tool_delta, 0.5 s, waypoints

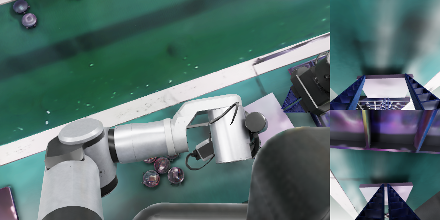R 314 916 235, -29 95 -15, 46 0 -89, 8. L 205 920 177, 28 95 14, -47 0 88, 78. Camera 950, 0 97 24, 100 0 0

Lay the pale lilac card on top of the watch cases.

R395500532505499513499 L595516462504499514501
